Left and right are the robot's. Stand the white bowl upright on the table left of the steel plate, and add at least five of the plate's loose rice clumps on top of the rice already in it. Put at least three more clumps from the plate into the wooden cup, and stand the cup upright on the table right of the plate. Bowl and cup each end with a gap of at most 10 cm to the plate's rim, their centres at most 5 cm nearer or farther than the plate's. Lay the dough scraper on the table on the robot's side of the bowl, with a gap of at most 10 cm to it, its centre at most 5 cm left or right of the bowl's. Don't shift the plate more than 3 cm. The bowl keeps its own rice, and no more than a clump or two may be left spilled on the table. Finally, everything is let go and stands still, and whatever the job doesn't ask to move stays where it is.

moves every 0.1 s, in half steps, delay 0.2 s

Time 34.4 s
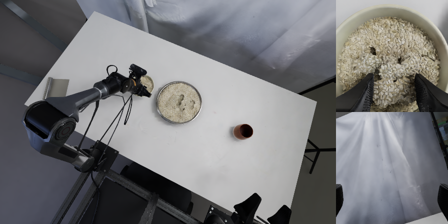C575 R571615215545464582588531465100 L468684330519593531585500447039

hold
hold
L500500500500500500514
L500502500500500500510
L500500500
hold
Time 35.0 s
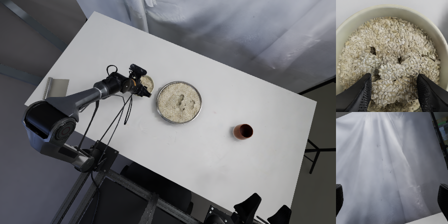C575 R571615215545464582588531465100 L468684330519593531585500447046

L497470499
L497440499
L447430500497494503500
L398428502495488504500
L354454502492482506500
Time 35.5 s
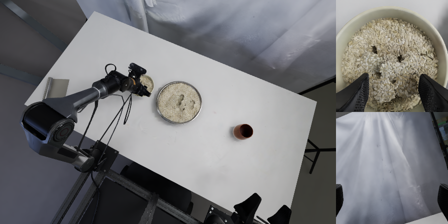C575 R571615215545464582588531465100 L467680330519594530585500448049

L334476498488482508500
L330492493485482507500
L332496492485482507500
L332494492487482506495
L335494493489480505495
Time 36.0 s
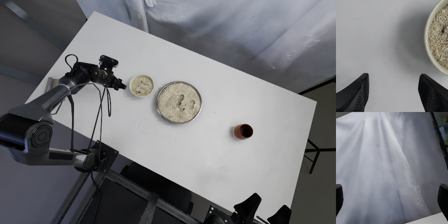C575 R571615215545464582588531465100 L436673333510596527591502460049

L335490495489482505500
L335488500489482505500
L335492500489482505500
L333498498487482506500
L333498498487482506500
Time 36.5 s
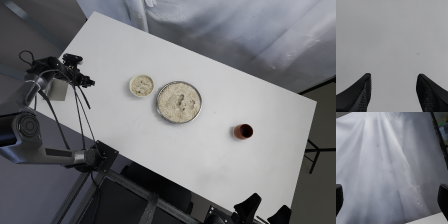C575 R571615215545464582588531465100 L399672333503598522597503475044

L333498498485482505500
L334498498485482505495
L338498496485482505495
L360506495486484504500
L381514494488486503500
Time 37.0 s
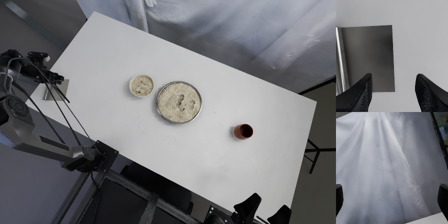C575 R571615215545464582588531465100 L362673335495599514599506490041

L427526493492492501500
L463532495495498498500
L489522496
L498506501
L502496504
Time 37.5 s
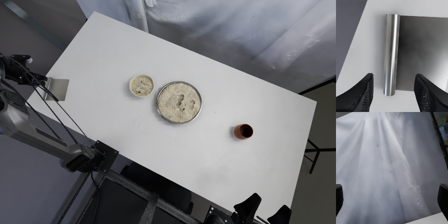C575 R571615215545464582588531465100 L342679333492599508600508498040

L502492504
L502494504
L502494504
L503494503
L503496501
L504498500
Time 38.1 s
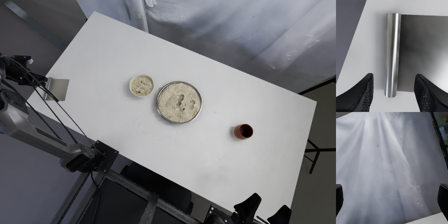C575 R571615215545464582588531465100 L341679333493599508600508497040

L504498500
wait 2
L495528504497502497500
L490556507491504495500
L488576508490504493500
L488584503490502492500
L491572500494502496500
L493558499
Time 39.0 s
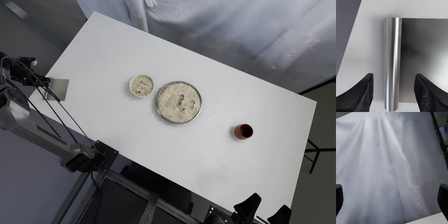C575 R571615215545464582588531465100 L341687335496600504600504495040

L494534501
L494520501
L497512497500498500460
L497508497500498500460
L497508497500498500476
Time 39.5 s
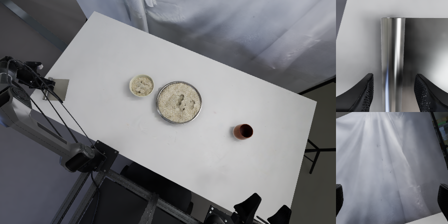C575 R571615215545464582588531465100 L340695335497600502600503494032

L497508497498500501480
L497490497498500501480
L497470497500500500480
L497460497
L497452499
L498458501
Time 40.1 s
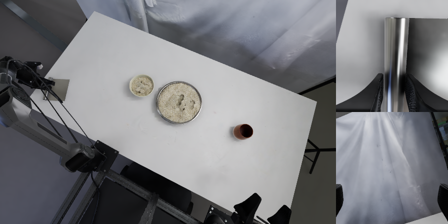C575 R571615215545464582588531465100 L340694335498600502600503494020

L498464501
L499470503
L499474503
L499474503
L499474503
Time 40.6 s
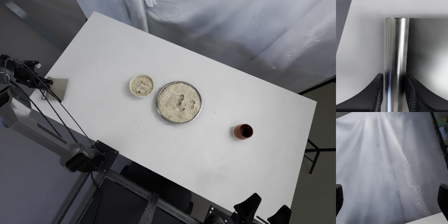C575 R571615215545464582588531465100 L340692334498600501600502494020

L497478503
L499486503
L501494502
hold
hold
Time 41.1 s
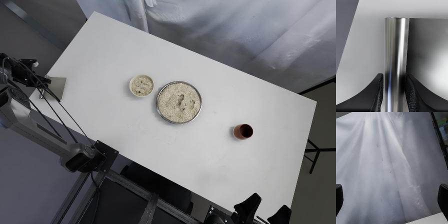C575 R571615215545464582588531465100 L340689335497600503600503494020

hold
L519500494
L540502486500504500490
L582504472500510500490
L614508466501514502490
L638508460501516502490
L647508456503516503490
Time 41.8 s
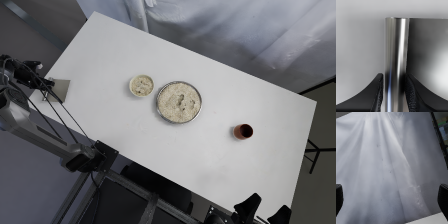C575 R571615215545464582588531465100 L348688330499600501600502491020

L647506451503516503490
L647508451503516503490
L646508450503516503490
L646508450503516503490
L648510449503516503490
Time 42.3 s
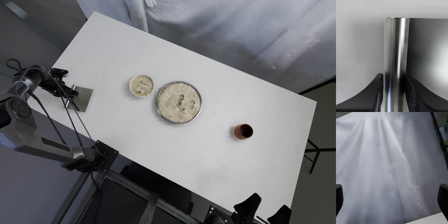C575 R571615215545464582588531465100 L380687320499600502597502478020

L648510449501514502490
L647510447501514502490
L646510445501514502490
L641510448503514501490
L635510448503512501490
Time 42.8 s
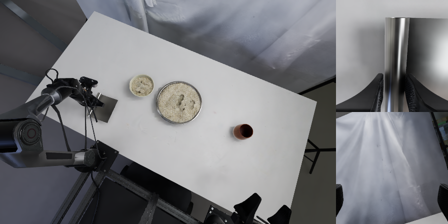C575 R571615215545464582588531465100 L412687308498600502594503465020

L611516459503510501490
L590522466503508501490
L556534479
L533544485
L513550490
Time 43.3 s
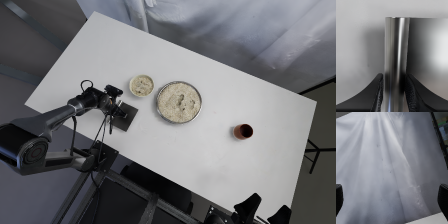C575 R571615215545464582588531465100 L437688300497600505589505456020

L505550491
L500536496
L498524496
L498518496498500501518
L498516496498500501518
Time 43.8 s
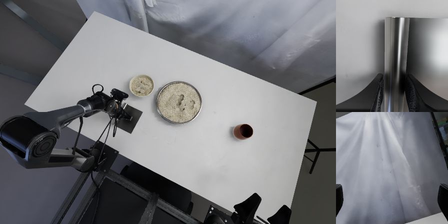C575 R571615215545464582588531465100 L440694298497600505590505456020

L496510495498500501514
L495500494
L495498494
L495498494
L496498495
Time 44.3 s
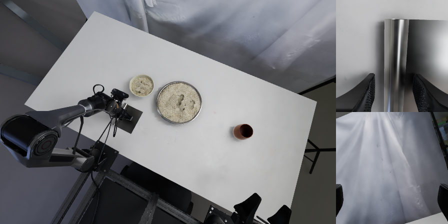C575 R571615215545464582588531465100 L440695299497600506590505456037

L496498495
L496498495
L496498495
L496498495
L497498497
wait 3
R502498514488498503500 L498476501
R505496531475496507500 L496450502
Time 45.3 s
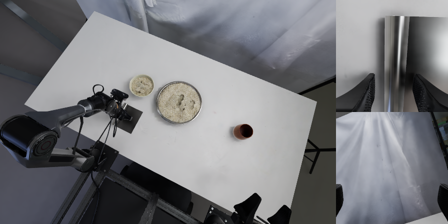C575 R571615215545464582588531465100 L440695298497600505590505456037

R512494560453494512500 L477416508510502498500
R518494584439492516500 L459394516522502495500
R523504599429490517500 L447402519526500495500
R525516605425488518500 L444416521526500495500
R528532606422486517500 L455442518521502497500
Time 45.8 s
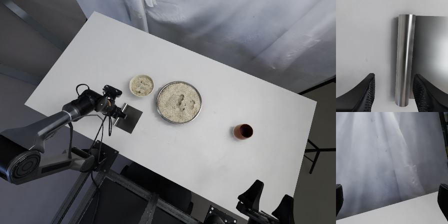C575 R574614225544491589587530460100 L436681299499599512590506457037

R530544605422486517500 L469460514514502498500
R532560600422486517500 L484478509508502499500
R532570595422486517500 L494488507
R533586588422486517500 L499494507
R531596583422486517500 L501496506
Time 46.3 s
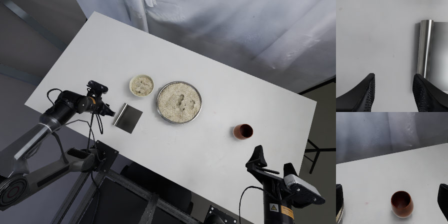C575 R581620248534546582586520454100 L428671301501597522590509457037

R528610573423484519500 L501496506
R527614565423484519500 L501496506
R525622550424484521500 L502496505
R522628538426484520500 L502498504
R514618522438486517500
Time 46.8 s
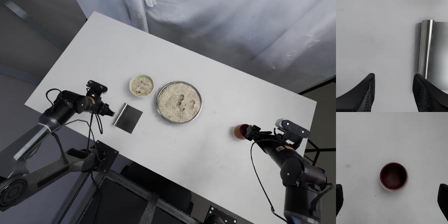C575 R589642266516587546588508454100 L428671302501597523590509457037

R508606512448488512500
R502576504470492507500
R500554500486494502500
R500524500
R501510502
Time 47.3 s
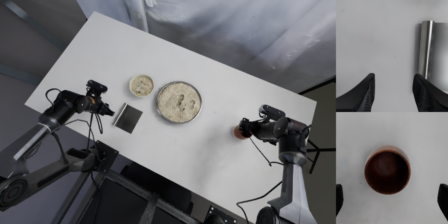C575 R591665271503599512591502458100 L428671302501597523590509457037

R500506500
R500504500
R500504500
R499504498
hold
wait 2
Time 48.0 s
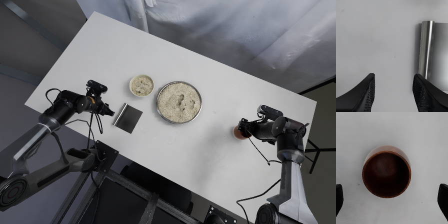C575 R592667271503599511591502459100 L428671302501597523590509457037

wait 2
R497522503498500501500
R494546507495498502500
R495558509495498502500
R496560506
R501556506
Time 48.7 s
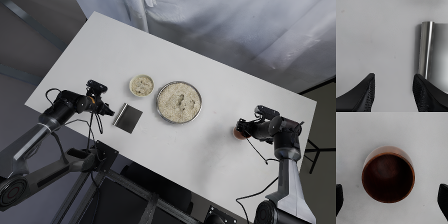C575 R591672272503600509592501460100 L428671302501597523590509457037

R503554507
R503548507
R502540505
R502524504
R501510502
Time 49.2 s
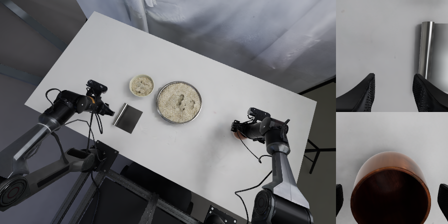C575 R591683273502600508592501461100 L428671302501597523590509457037

R500502500500502500460
R500500500500502500460
R500500500500502500473
R500500500500502500484
R500500500500502500484
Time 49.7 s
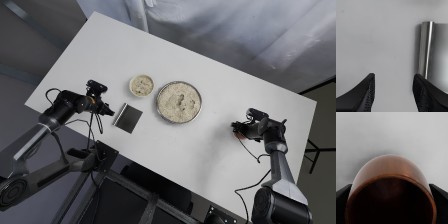C575 R591686273502600508592501461075 L428671302501597523590509457037

R500500500500500500484
R500484500
R500466500
R500456500
R502448504
R502458505
R502470505
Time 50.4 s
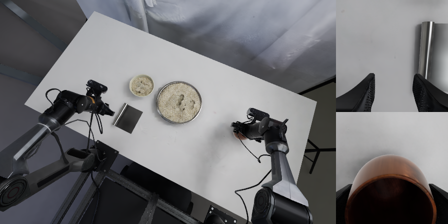C575 R591683273502600507592501461075 L428671302501597523590509457037

R502478504
R502480504
R502480505
R502482505
R501484506
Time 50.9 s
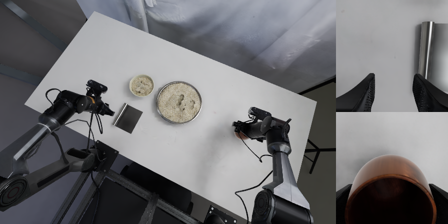C575 R591681273502600507592501461075 L428671302501597523590509457037

R501490502
R500496500
hold
hold
R478502510498496501490
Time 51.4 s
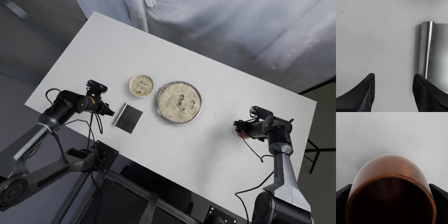C575 R591679273503600509592501461075 L428671302501597523590509457037

R459502521498490501490
R429502536500480500490
R410506543498474501490
R400510547498472501490
R398512546498472501490
R411518540498474501490
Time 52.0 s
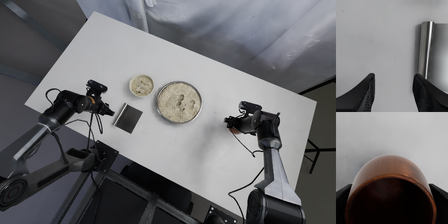C575 R580678280502600510596501472075 L428671302501597523590509457037

R423522534498476501490
R449532523498484501490
R469540514496492502490
R485542507
R494542505
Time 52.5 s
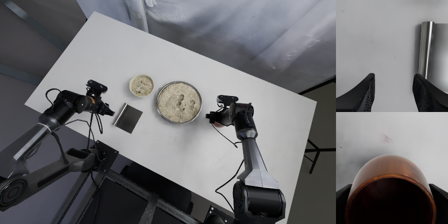C575 R563681287500600509599501488075 L428671302501597523590509457037

R496528506
R497520503
R497514499500500500525
R499514498500500500525
R498508496500500500517
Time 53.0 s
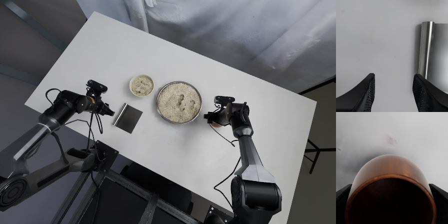C575 R562685288500600508599501489078 L428671302501597523590509457037

R498502496
hold
hold
hold
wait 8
R498472496
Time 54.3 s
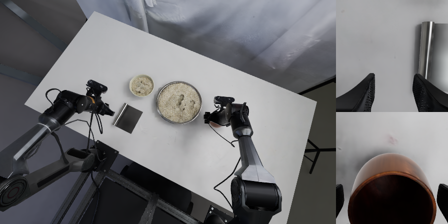C575 R562685288500600508599501489098 L428671302501597523590509457037

R499446494
R484408498509500500494
R469382503517498499494
R421414525517496499473
R380456541511494500476
R356492550506492499466
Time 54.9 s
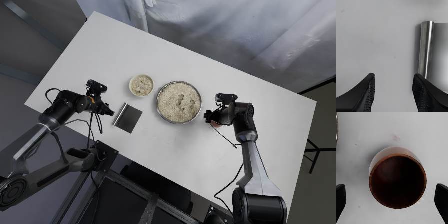C575 R559671287500599513600501491087 L428671302501597523590509457037

R353508549504492500476
R378522542502494499474
R402528535502496499485
R443534524499498498493
R474538516
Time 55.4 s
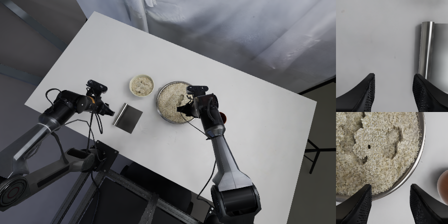C575 R529669296499598518600501498036 L428671302501597523590509457037

R496526511
R503512512
R501504513
R501502513
R501502513
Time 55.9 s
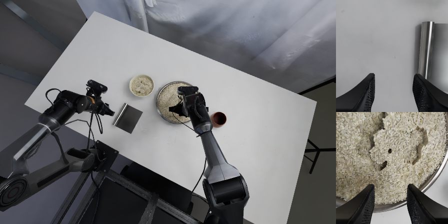C575 R524674297500599516600500499033 L428671302501597523590509457037

R503500512
R501500508
R501500506
hold
hold
hold
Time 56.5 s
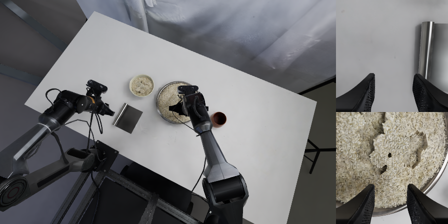C575 R524674299500598517600500499033 L428671302501597523590509457037

hold
R500522500498502501500
R496544502496504500500
R498558501494502501500
R498562496494502501500
R498554495
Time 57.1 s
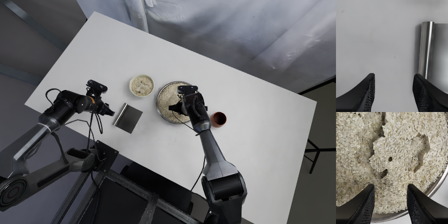C575 R524678299500599517600500498033 L428671302501597523590509457037

R499546494
R499530494
R499518492
R500510491497500499494
R500508491496500500494
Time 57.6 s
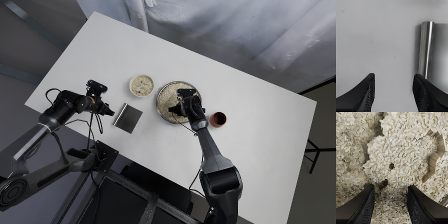C575 R524686300500599516600501497033 L428671302501597523590509457037

R500508491496500500488
R500506491496500500488
R500506491497500499488
R501506493497500499489
R501490493497500499494
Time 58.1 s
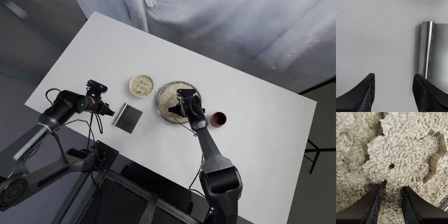C575 R523687300500599516600501497021 L428671302501597523590509457037

R501476493497500499494
R500458496500500500494
R499442498504500500504
R498436505509500500500
R496440511512500501500
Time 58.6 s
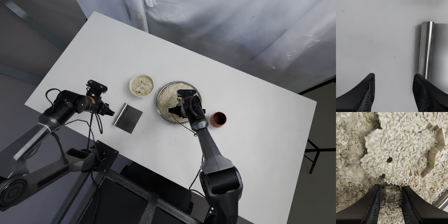C575 R524685298501599514600500497021 L428671302501597523590509457037

R496458511509500500500
R498470510507500501500
R500478509
R499478507
R497480508
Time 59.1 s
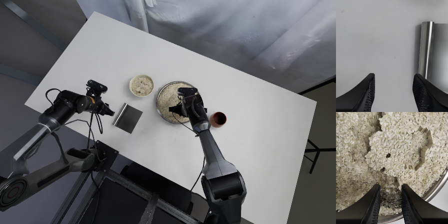C575 R524680298500599516600500496021 L428671302501597523590509457037

R496480506
R498484505
R500488504
R500494504
hold
hold
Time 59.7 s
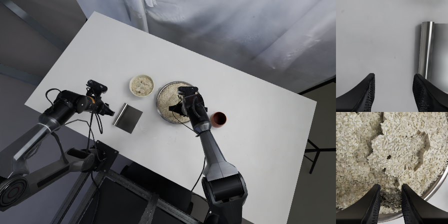C575 R524677299500598518600501496021 L428671302501597523590509457037

hold
hold
R523490492
R544478487502502499500
R588464476504504500500
R624456468507508501500
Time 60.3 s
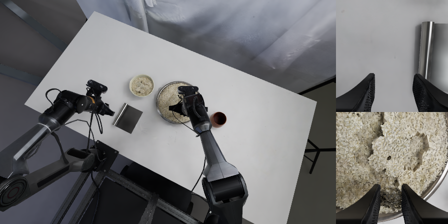C575 R525676299500598519600501496021 L428671302501597523590509457037

R644462464504508500500
R646470463500508500500
R625490466496506502500
R604508468493504503500
R565536473482502504500
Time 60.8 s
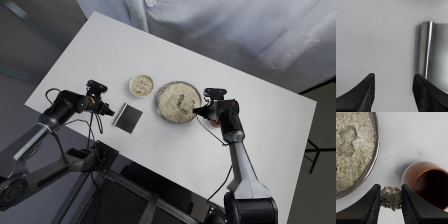C575 R551667292503598521600499491021 L428671302501597523590509457037

R533556481474500505500
R510564489478500505500
R499562494485500505500
R497552499493500503500
R497546503
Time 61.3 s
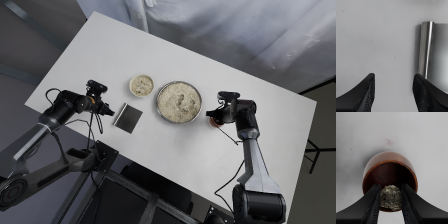C575 R562673288502599510599499489021 L428671302501597523590509457037

R497534503
R498526501
R497518497
R497516497
R497516497
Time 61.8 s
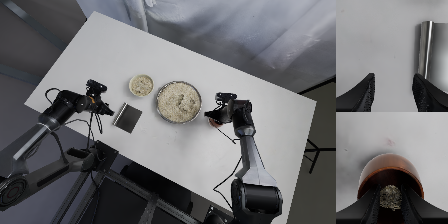C575 R562678289502600509599499489021 L428671302501597523590509457037

R497516497
R497514497
R497508499
hold
hold
